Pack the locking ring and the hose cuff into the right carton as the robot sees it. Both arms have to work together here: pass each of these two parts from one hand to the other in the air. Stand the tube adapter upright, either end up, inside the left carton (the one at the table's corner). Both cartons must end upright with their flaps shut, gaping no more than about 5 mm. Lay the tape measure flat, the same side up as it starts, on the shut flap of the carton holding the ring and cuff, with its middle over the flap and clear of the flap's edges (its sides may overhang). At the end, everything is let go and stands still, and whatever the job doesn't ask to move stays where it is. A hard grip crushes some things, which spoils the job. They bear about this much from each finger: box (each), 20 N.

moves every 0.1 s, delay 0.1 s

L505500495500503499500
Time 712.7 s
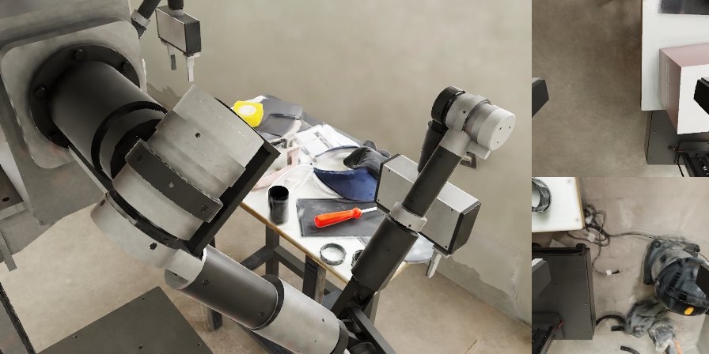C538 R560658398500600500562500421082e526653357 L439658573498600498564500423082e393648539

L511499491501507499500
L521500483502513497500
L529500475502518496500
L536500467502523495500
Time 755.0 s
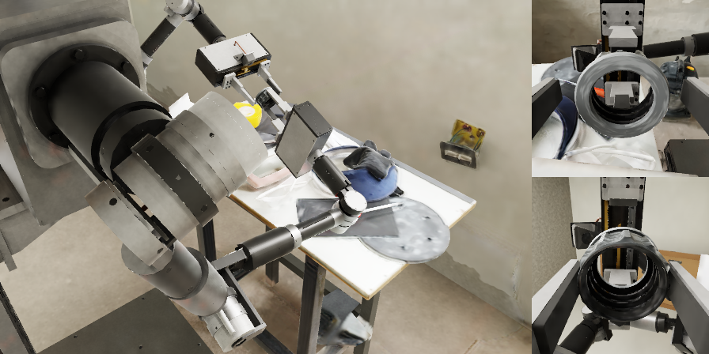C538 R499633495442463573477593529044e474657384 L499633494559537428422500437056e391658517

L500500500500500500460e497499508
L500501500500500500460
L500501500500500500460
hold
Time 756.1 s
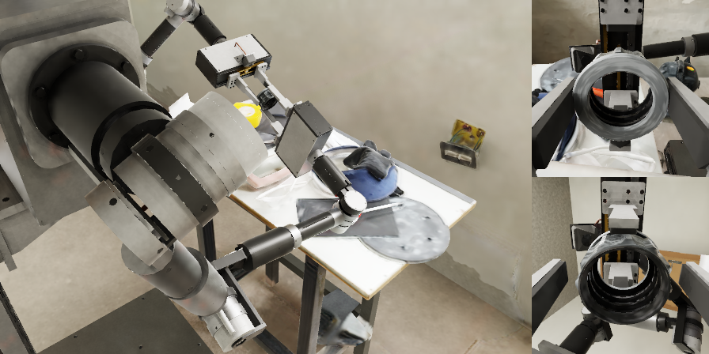C538 R499633495442463573477593529062e474657384 L500634494559537428422499437045e390658518

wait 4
R506503493 L494497506
R511507487 L488494513
R522510475500500500521 L485499515505498506490
R530510465500500499521e524510476 L483506513509496513490e497494524
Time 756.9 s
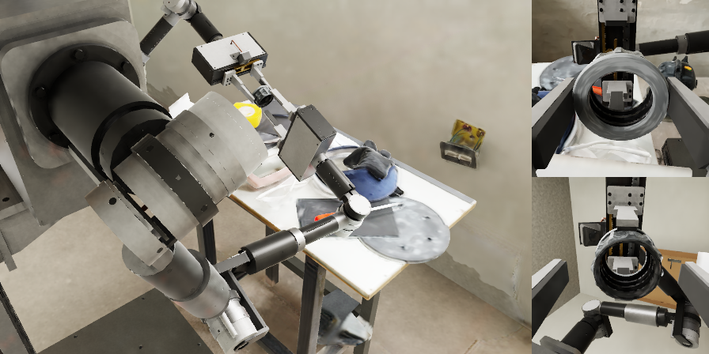C538 R501635491442463572477593529069e476658382 L496633497558539428423498437045e389658521

R532505465500500499505e524510474 L476512513514493518490e501490529
R528501467 L472518517517493524490
R516500481 L484509509509498514490
R505500495 L498499503502500502490e511499491
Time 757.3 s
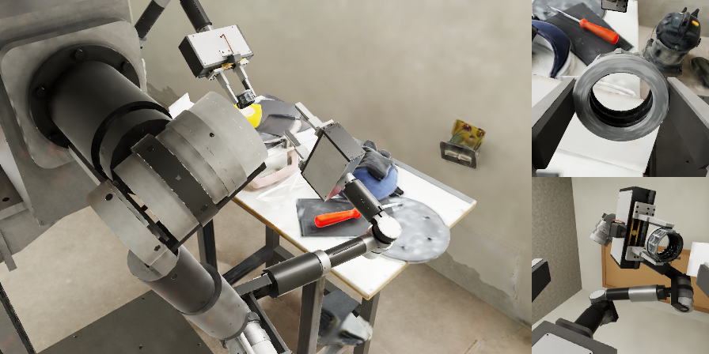C538 R513636478441463572477593529082e484661374 L487638502549565442430490430045e391654530

Le508503485
L501499498
hold
hold
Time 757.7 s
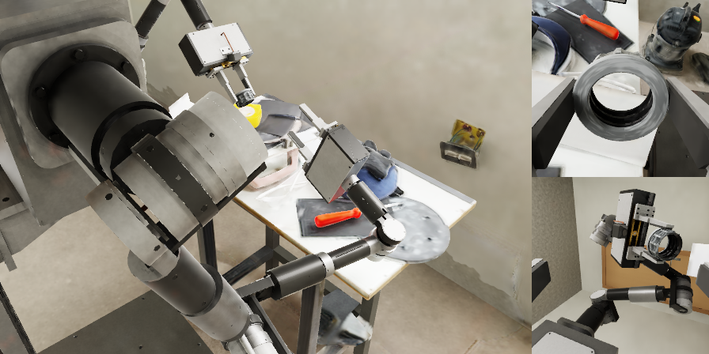C538 R514636477441463572477593530082e485661374 L486638503548567443430490430045e393653529

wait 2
L495503502501499507490
L491507505501497514490
L485511510507496518490
L478515513512495521490
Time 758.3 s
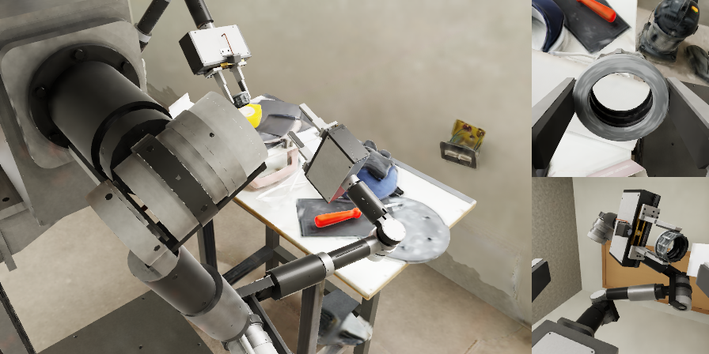C538 R514636477441463572477593530082e485661374 L483641504539574446434481427045e396651531

L474517515517494522490
L471519517520494522490
L472519516521493520490
L473519516521493519490
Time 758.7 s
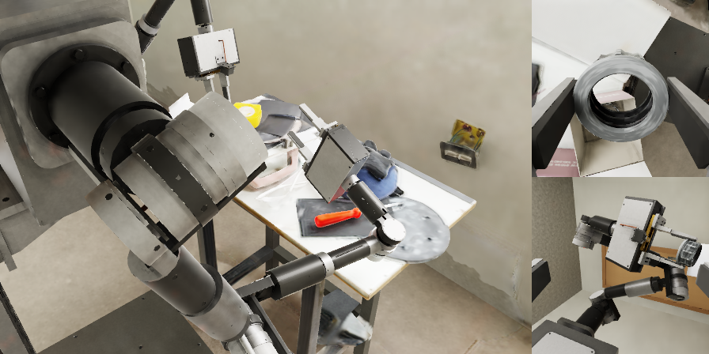C538 R514636477441463572477593530082e485661374 L471649511514594470448481416045e402645537

L478517512516494517490
L484515508512495515490
L486519507508497507490
L486523506504499499490
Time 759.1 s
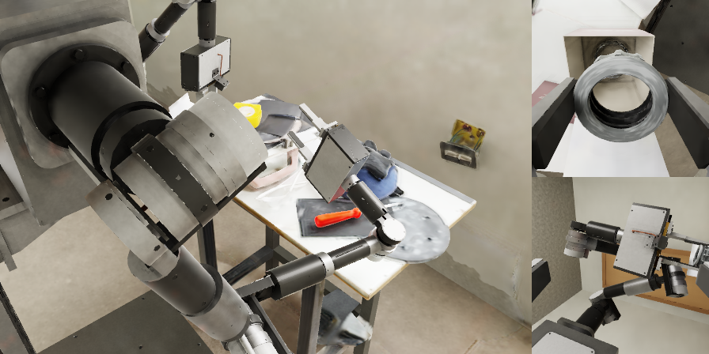C538 R514636477441463572477593530082e485661374 L462657516494599492459490409045e404643538

L486522506
L490518504501501500490
L495509501
L498503500e498504495
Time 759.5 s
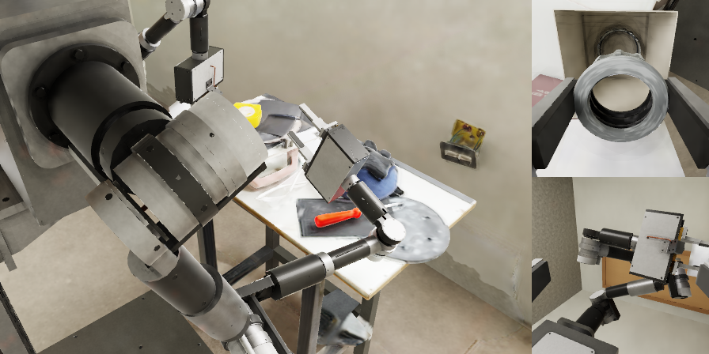C538 R514636477441463572477593530082e485661374 L458664518495600495459494409045e397646540

Le500503495
hold
hold
hold
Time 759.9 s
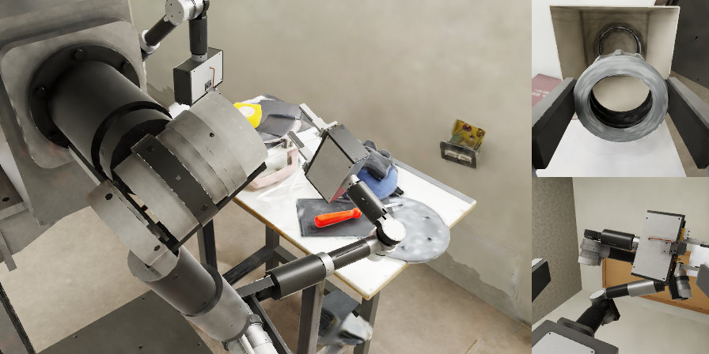C538 R514636477441463572477593530082e485661374 L458665518494600496459494409045e396647539

L500509500501499498490
L500518499502499497490
L498529499
L499536499501501499490
L498538500502500499490
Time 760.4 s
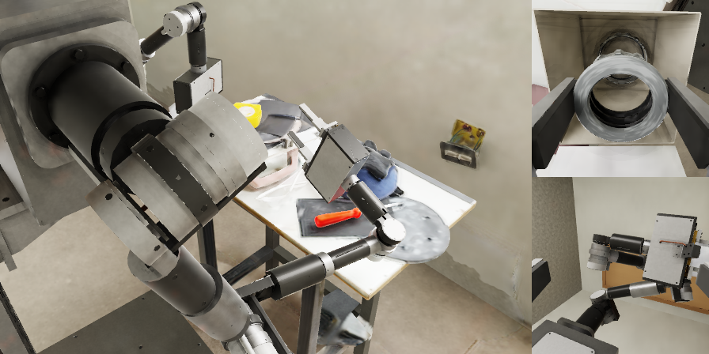C538 R514636477441463572477593530082e485661374 L458673518499600497459497409045e390650540

L498538500502500499490
L498530500
L497522501e487509491
L499511501500500500514e493507491
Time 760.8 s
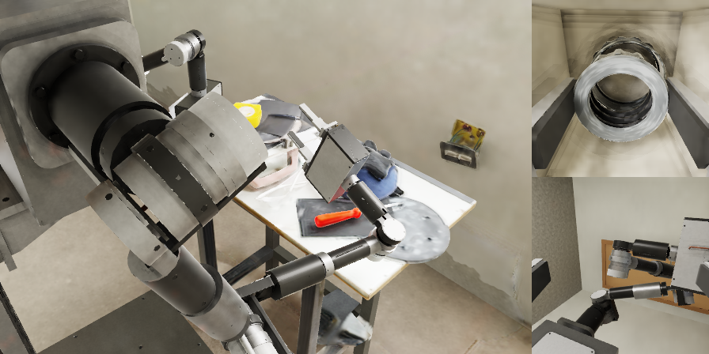C538 R514636477441463572477593530082e485661374 L458687518500600500459500409045e383653539

L499503499500500500507
hold
L500500499500500500495
hold
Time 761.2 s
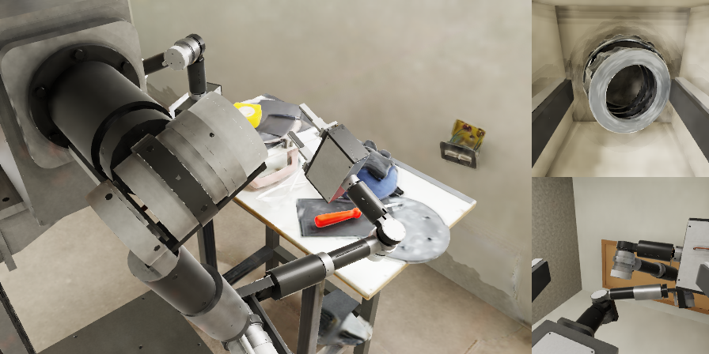C538 R514636477441463572477593530082e485661374 L458689518500600500459500409053e381654538

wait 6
L500491500
L500481500
L500465500
L501453500
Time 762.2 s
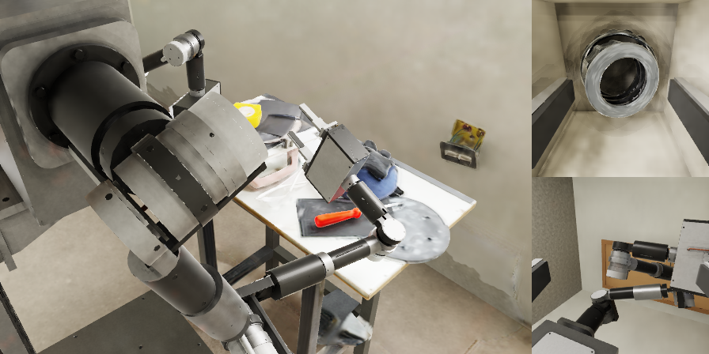C538 R514636477441463572477593530082e485661374 L457684518499600500459499409052e384653537

L497449503498500503500
L491449506497500507500
L488449509496500509460e537484492
L485449510496501510460e537482493
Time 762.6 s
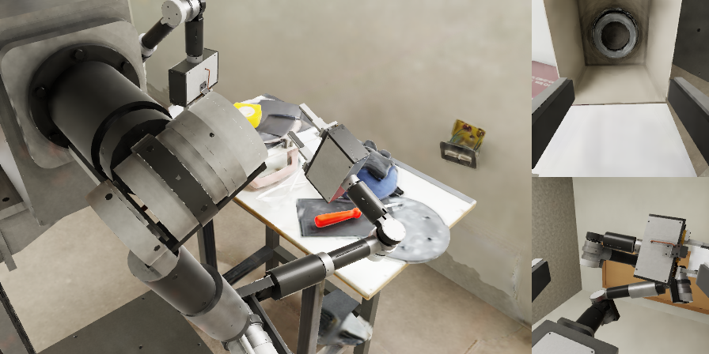C538 R514636477441463572477593530082e485661374 L453663520490599497459493409040e396648537

L481463511495500510483
L478477512495500509493
L471491514494500509500e492497513
L467499516492500509500e479501521
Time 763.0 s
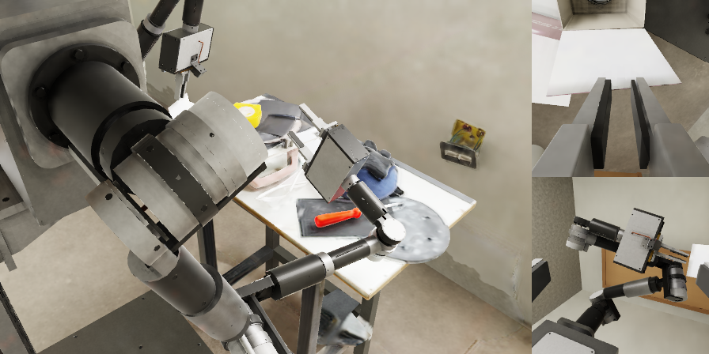C538 R514636477441463572477593530082e485661374 L443649524475596489460480411010e404644535

L473508516495499506500
L484514509497499503500
L492519503e474499523
L498523501501500500500e473496528
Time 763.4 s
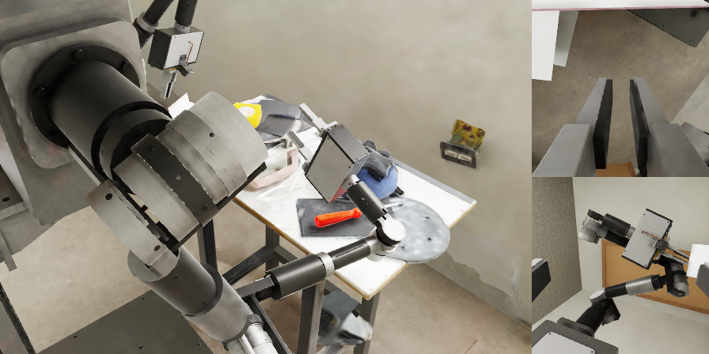C538 R514636477441463572477593530082e485661374 L435653529469593482462471412009e397645541

L506511499504500498500
L515498493503500497500
L525493487504500494500e515486509
L532492485506500492500e518482511
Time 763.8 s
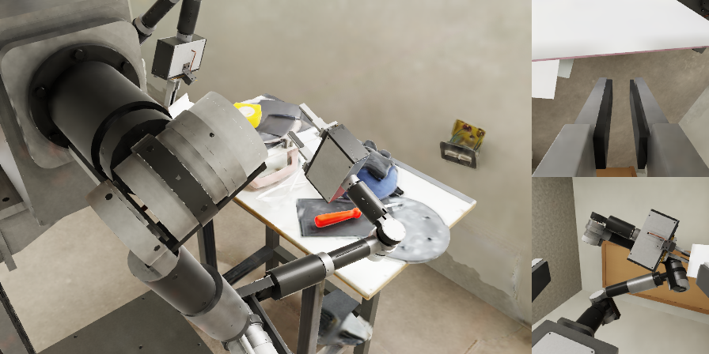C538 R514636477441463572477593530082e485661374 L439656527472595486462475411009e394643547

L533499486509501491500
L535507484509501490500
L528513486507501491500
L522517488506500492500
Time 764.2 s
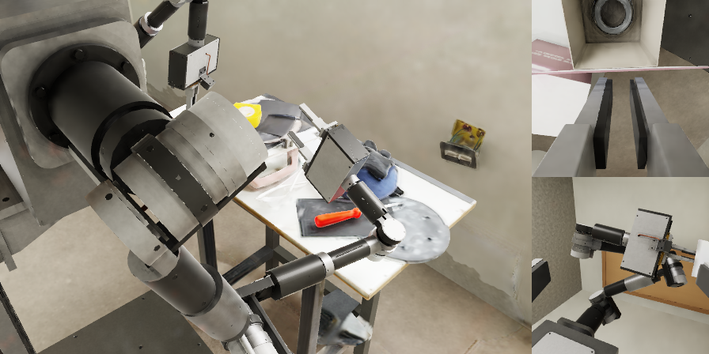C538 R514636477441463572477593530082e485661374 L453657521486599497459492409009e400639549

L518523490504500496500
L516528491502501499500
L510526495
L505522497e494513487
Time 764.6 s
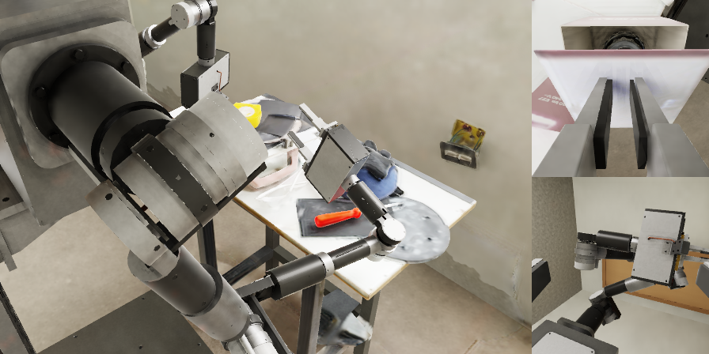C538 R514636477441463572477593530082e485661374 L461667517492600503459499409009e400640547

L502516498e495514485
L501513497
L500507499
hold
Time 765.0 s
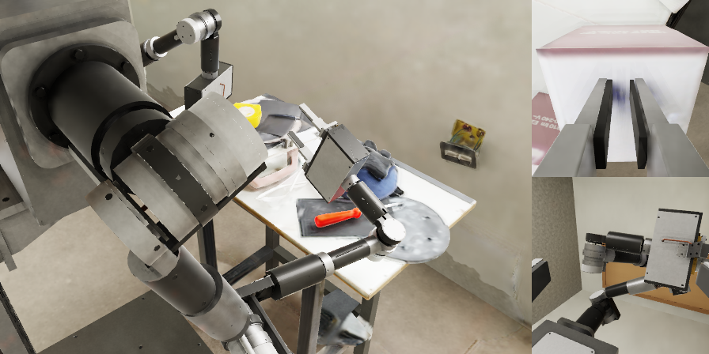C538 R514636477441463572477593530082e485661374 L463673516492600503458499409009e398643543

hold
hold
L500490500
L500481500
L506477509500502499540
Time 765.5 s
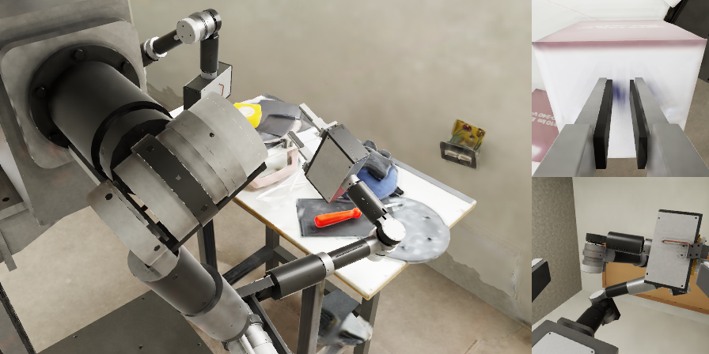C538 R514636477441463572477593530082e485661374 L461672516491600503458499409009e399643544

L510475519500504498540e511489505
L517485537499507498540e503485516
L524496549498510498533
L525499558499510498515
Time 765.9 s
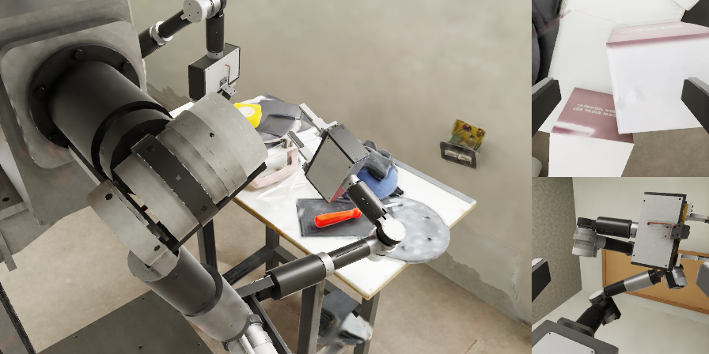C538 R514636477441463572477593530082e485661374 L468664527494600501449498414074e402638548

L525499559499511498500
L525498558499511498500
L525498557499510497500
L521499549500508498500
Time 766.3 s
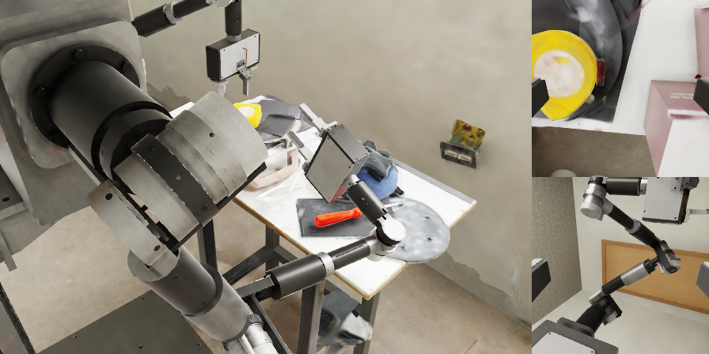C538 R514636477441463572477593530082e485661374 L479664551498600500435499424082e401627560

L517500541500507499500
L511506524499505499500
L504511512
L501508505
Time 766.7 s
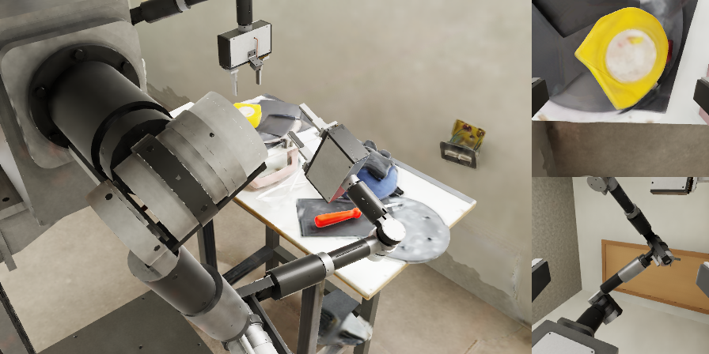C538 R514636477441463572477593530082e485661374 L485665565501600499428500430082e402620565

L500503501
hold
hold
L494507502500497500500
L489515504500495500500
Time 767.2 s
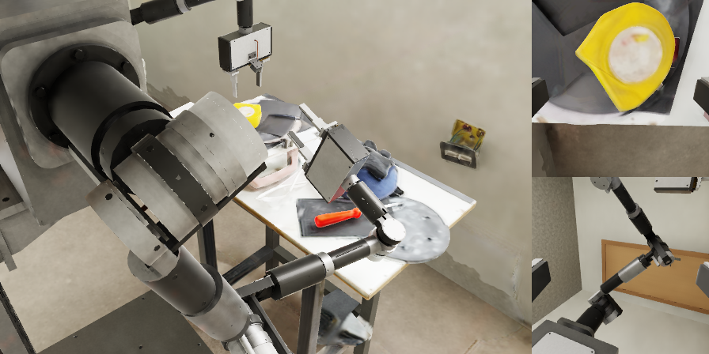C538 R514636477441463572477593530082e485661374 L485667566500600499429500430082e400621565

L483526506500492500500
L479532508500489500500
L483533505500493501500
L491530502500497501500
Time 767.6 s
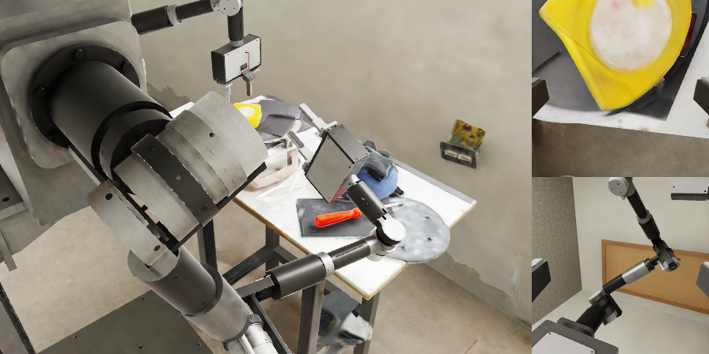C538 R514636477441463572477593530082e485661374 L478678569500600500438500422082e393627564

L497525501
L499521500
L499511499500500500460
L499503499500500500460
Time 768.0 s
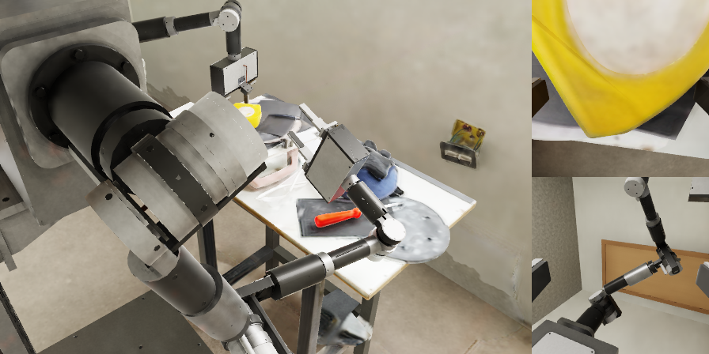C538 R514636477441463572477593530082e485661374 L477687570500600500440500420072e390631563

L500500500500500500460
L500500500500500500460
L500500500500500500460
hold
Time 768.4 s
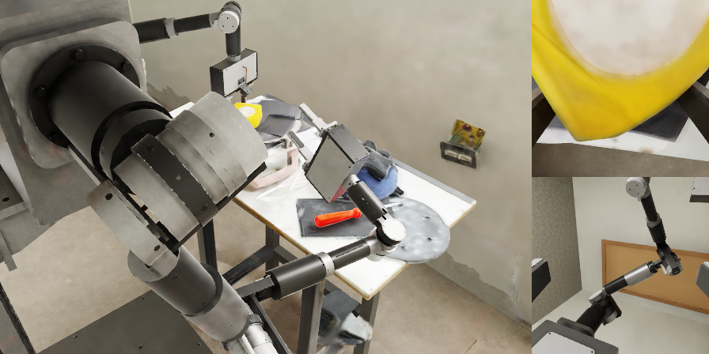C538 R514636477441463572477593530082e485661374 L477688569500600500440500420062e390631563

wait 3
L500491500
L500481500
L500466499
L501453499
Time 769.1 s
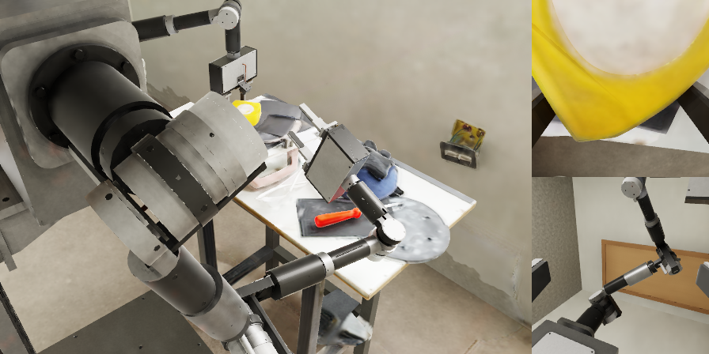C538 R514636477441463572477593530082e485661374 L476683568499600499439499421062e391630563

L500458494500501499490
L497467489
L495479483500512500490
L494486481500523500490
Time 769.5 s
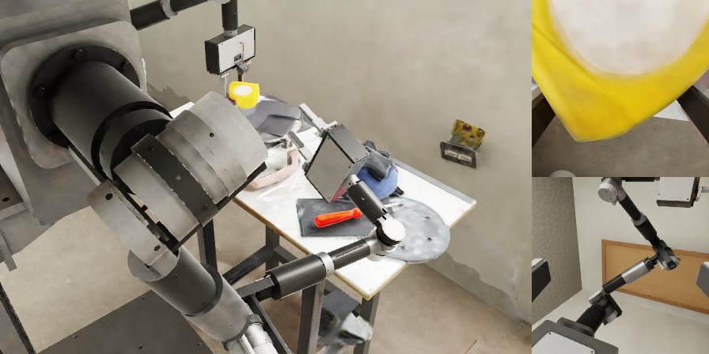C538 R514636477441463572477593530082e485661374 L475668565500600499436499423062e393626566

L489492473500528500490
L487496466500531500490
L485500460500533500490
L484501459500533500490e496508497
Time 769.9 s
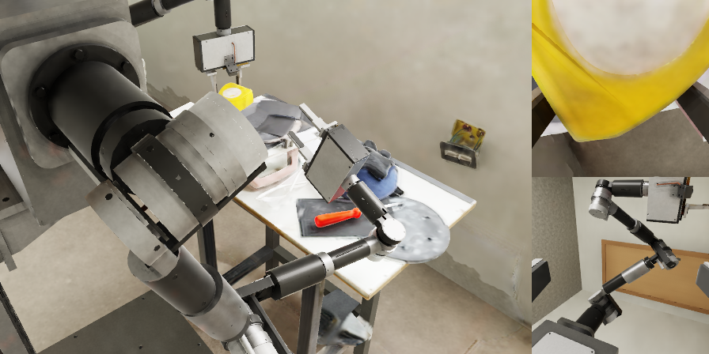C538 R514636477441463572477593530082e485661374 L471663552500600499409500458062e392625567

L484501459500533500490e498508495
L484501458500533500490
L486501463500529500490
L488502468500525500490
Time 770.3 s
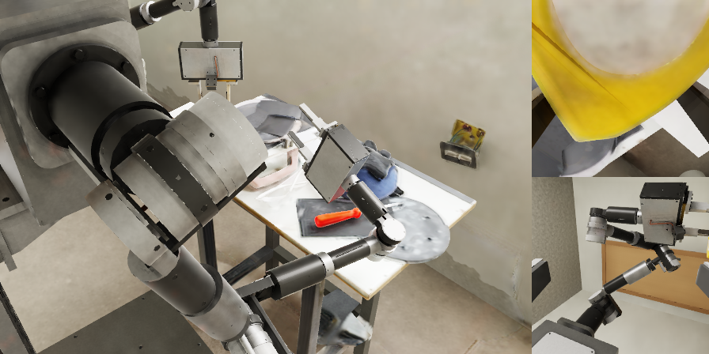C538 R514636477441463572477593530082e485661374 L464664535500600499400500506062e391628566

L491506478500518500490e501514488
L494510485500512500490e498518485
L497512490499505500490
L499512497
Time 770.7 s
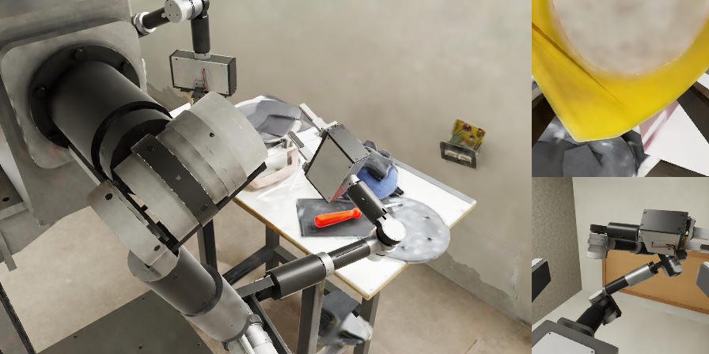C538 R514636477441463572477593530082e485661374 L460667526499600499404499529062e390632562

L500507500
Le500507494
Le500506494
hold
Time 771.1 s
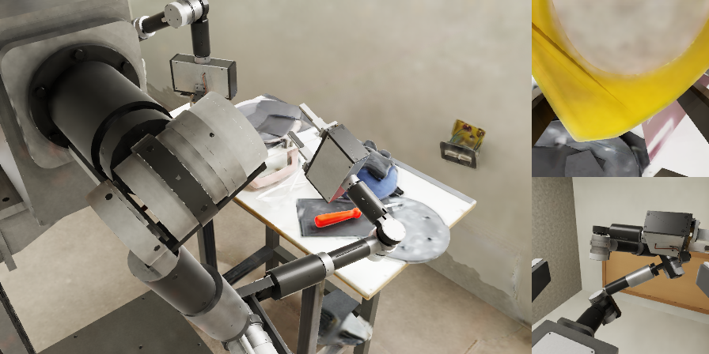C538 R514636477441463572477593530082e485661374 L461669526500600499405500530062e390634561

hold
hold
L500500500500500500522
L499500500500500500522
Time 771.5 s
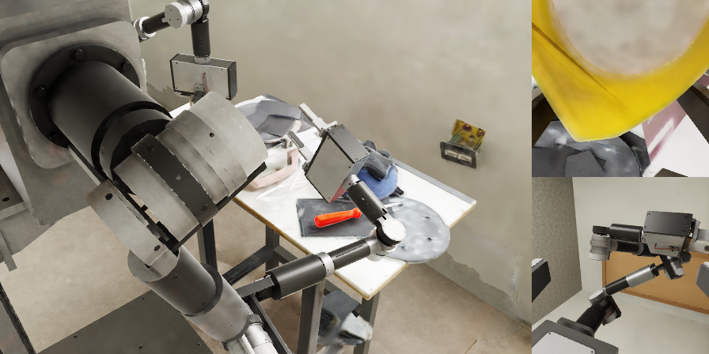C538 R514636477441463572477593530082e485661374 L461669526500600499405500530066e390634560

L499500500500500500513
hold
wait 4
L500491500
L500482500
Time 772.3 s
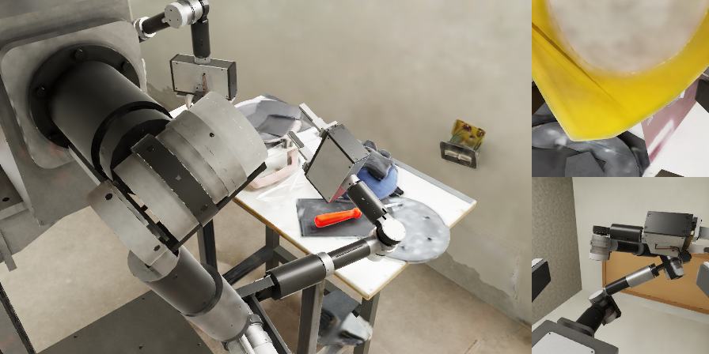C538 R514636477441463572477593530082e485661374 L460669526499600499405499530084e390634560

L500473497500500501500
L500467494499500502500e521496491
L498466487496500504500e526497486
L496468480494500506500
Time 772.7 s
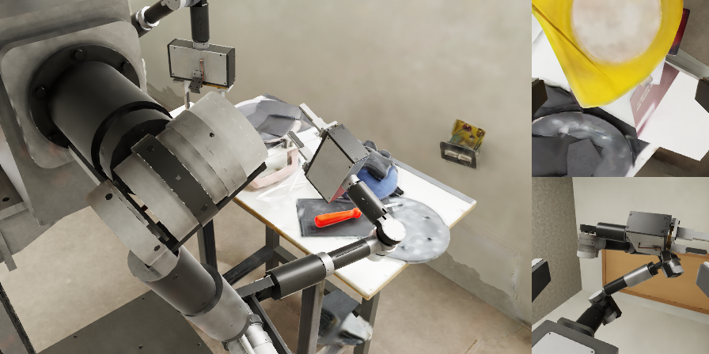C538 R514636477441463572477593530082e485661374 L459658524495600497405496530084e396632558

L498475484495500504500
L499483489496500503500
L499492495
L501498499
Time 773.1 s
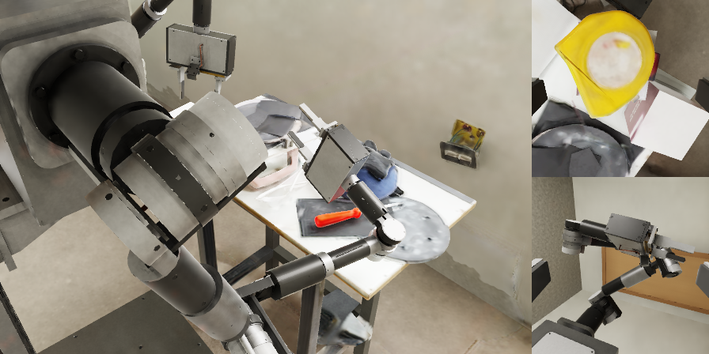C538 R514636477441463572477593530082e485661374 L458649518489599491405492530084e404630554

hold
hold
hold
hold
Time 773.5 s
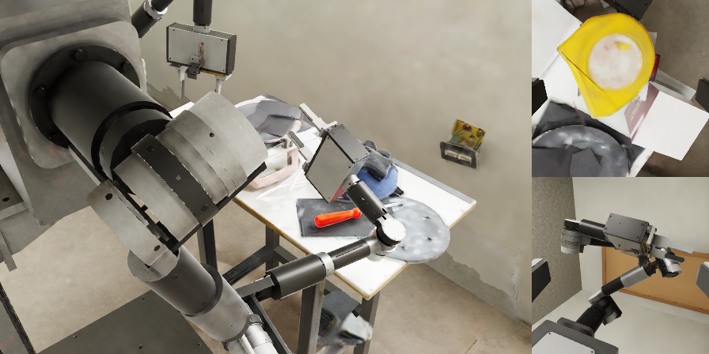C538 R514636477441463572477593530082e485661374 L458648518489599491405492531084e405630554

hold
hold
hold
hold
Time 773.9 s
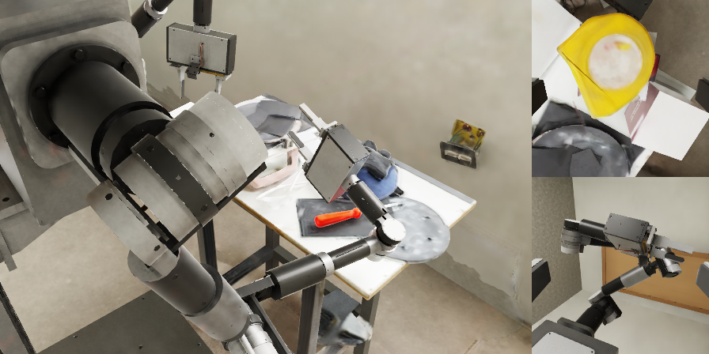C538 R514636477441463572477593530082e485661374 L458648518489599491405492531084e405630554

hold
hold
hold
hold
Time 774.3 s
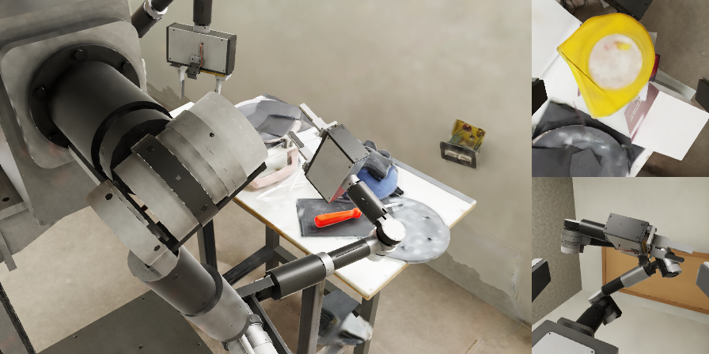C538 R514636477441463572477593530082e485661374 L458648518489599491405492531084e405630554

done
